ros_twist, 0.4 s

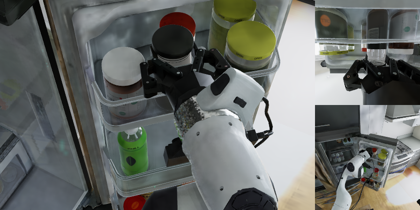R 383 -358 744, 70 -67 -24, 69 72 0, 63. Camera 128 88 1329, 30 -47 -83, -84 -54 0

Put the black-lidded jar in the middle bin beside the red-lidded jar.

twist: {linear: {x: -0.007, y: 0.009, z: 0.193}, angular: {x: 0.01, y: -0.01, z: 0.00}}
gripper: {position: 0.023}
